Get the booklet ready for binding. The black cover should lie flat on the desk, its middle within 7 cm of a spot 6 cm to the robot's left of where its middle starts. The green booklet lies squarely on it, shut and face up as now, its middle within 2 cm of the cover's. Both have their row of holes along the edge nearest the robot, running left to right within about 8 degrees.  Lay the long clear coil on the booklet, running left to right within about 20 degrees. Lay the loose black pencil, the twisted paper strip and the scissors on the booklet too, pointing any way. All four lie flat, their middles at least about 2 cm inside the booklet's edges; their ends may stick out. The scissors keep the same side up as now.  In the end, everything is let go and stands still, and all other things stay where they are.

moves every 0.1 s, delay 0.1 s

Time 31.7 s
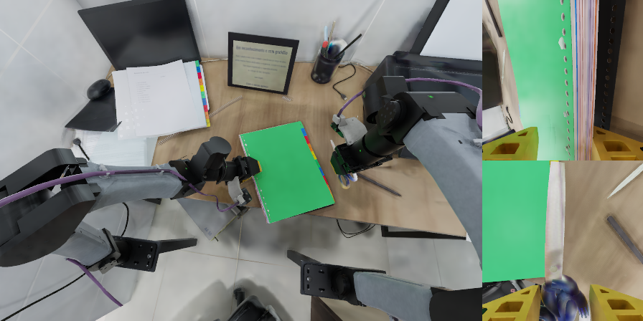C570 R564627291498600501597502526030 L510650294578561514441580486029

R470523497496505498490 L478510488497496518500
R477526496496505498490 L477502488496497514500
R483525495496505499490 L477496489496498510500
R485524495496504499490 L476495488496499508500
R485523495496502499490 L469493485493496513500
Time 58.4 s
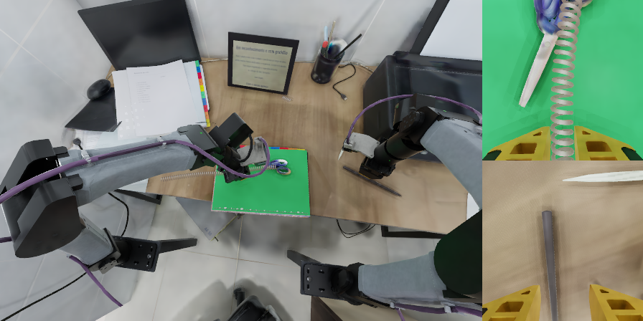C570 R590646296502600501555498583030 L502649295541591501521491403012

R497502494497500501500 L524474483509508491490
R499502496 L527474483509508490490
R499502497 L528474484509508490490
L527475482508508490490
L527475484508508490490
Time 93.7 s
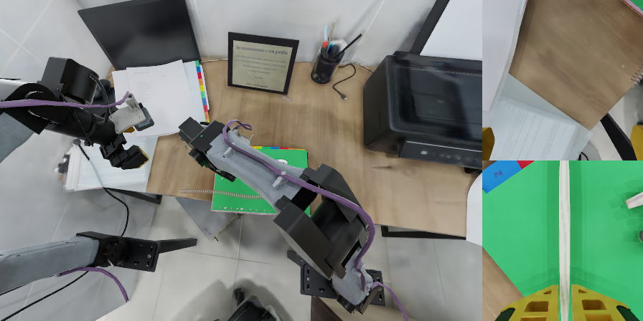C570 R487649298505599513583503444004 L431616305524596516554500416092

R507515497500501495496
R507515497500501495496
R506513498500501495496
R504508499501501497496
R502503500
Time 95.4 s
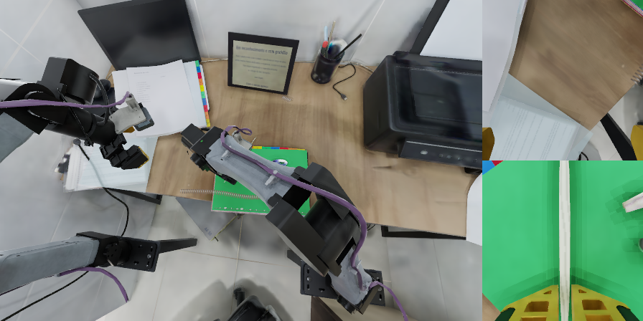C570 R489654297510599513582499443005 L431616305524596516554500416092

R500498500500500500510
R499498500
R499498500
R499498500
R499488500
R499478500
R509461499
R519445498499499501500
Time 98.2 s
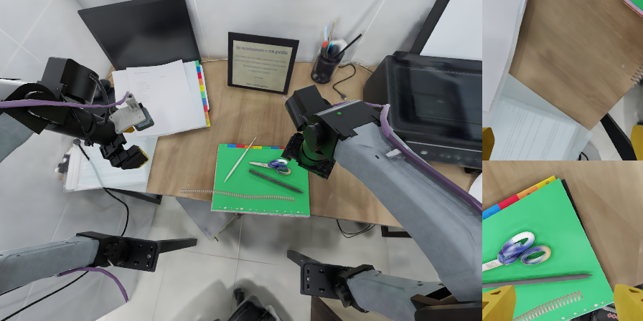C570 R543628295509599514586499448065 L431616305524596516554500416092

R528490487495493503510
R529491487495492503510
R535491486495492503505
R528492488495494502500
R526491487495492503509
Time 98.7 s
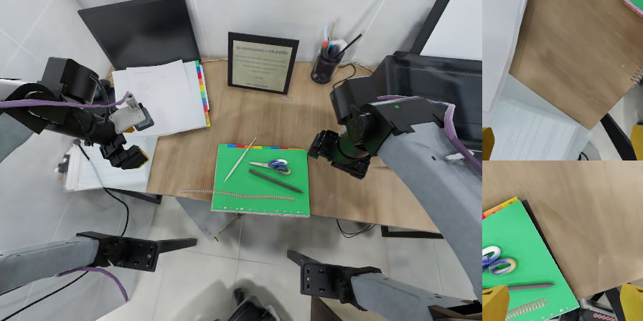C570 R559624294509599513586498449074 L431616305524596516554500416092

R527491488495492503509
R531488490496492504505
R527487492498494504500
R519485495500492504510
R514484497501492504510
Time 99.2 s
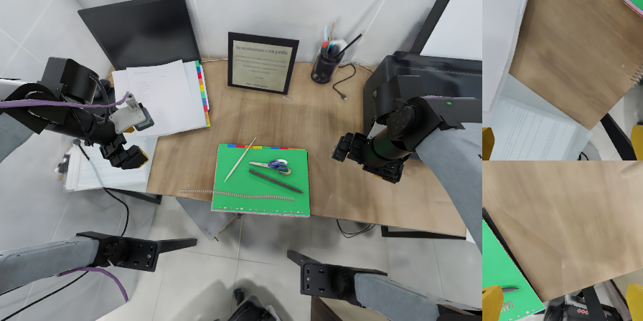C570 R573623290510599507587495451085 L431616305524596516554500416092

R513484498501493504505
R513484499501494504500
R510486499501495504500
R506487499501495504500
R504489499501496504500
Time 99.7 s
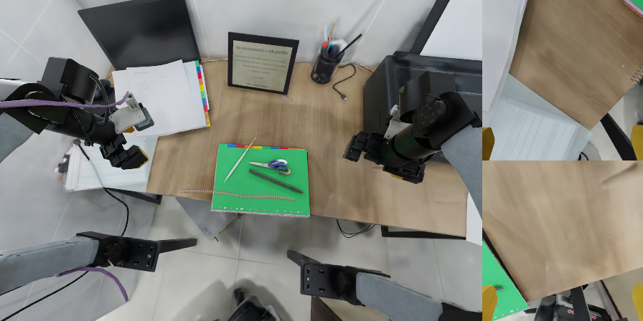C570 R579621289509599508589495455092 L431616305524596516554500416092

R503489500501496504500
R504489500501496504500
R504489501501497504500
R502491501501497504500
R499492501501497504500
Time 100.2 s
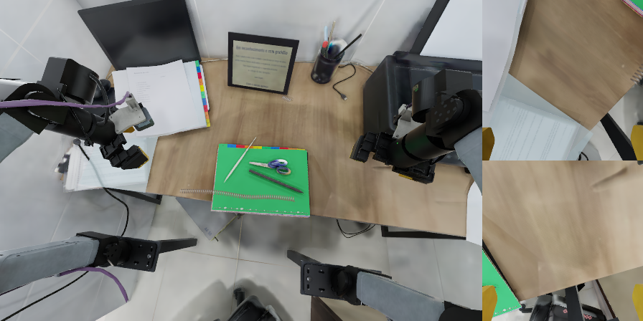C570 R583619289509599508590495456092 L431616305524596516554500416092

R496494501500497505500
R496494501500498505500
R496494501501498505500
R496494502501498504500
R496495502500498503500
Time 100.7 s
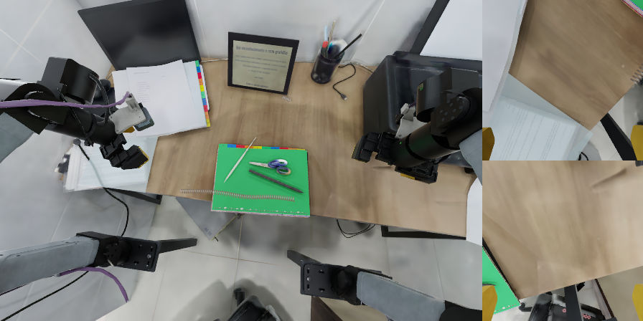C570 R583618289508599508590496457092 L431616305524596516554500416092

R497497501
R498500500
R499503499
R500503500
R500503500
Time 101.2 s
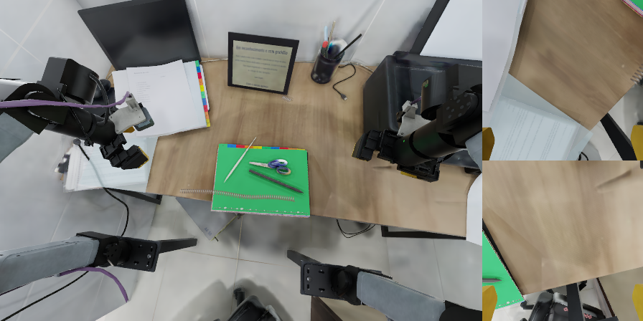C570 R582617289505599509591499459092 L431616305524596516554500416092

R500502500
hold
hold
hold
hold
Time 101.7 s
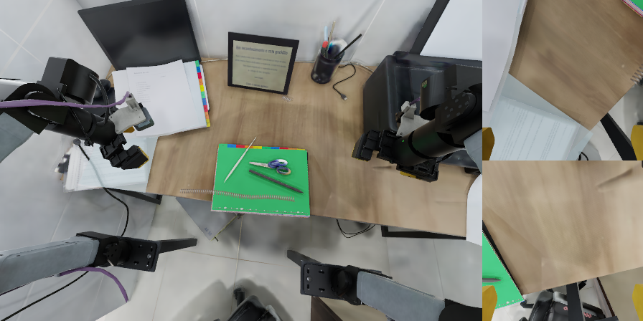C570 R582617289505600508591499459092 L431616305524596516554500416092

hold
hold
hold
hold
hold
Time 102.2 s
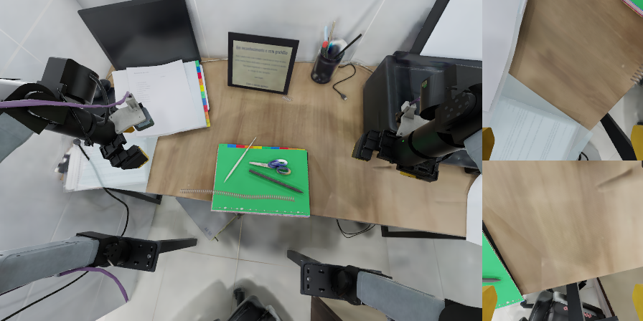C570 R582617289505600508591499459092 L431616305524596516554500416092

hold
hold
hold
hold
hold
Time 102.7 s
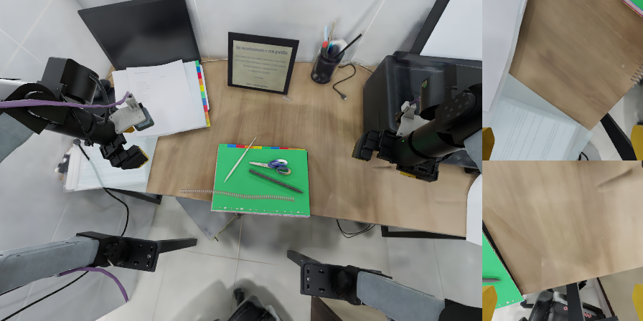C570 R582617289505600508591499459092 L431616305524596516554500416092

done
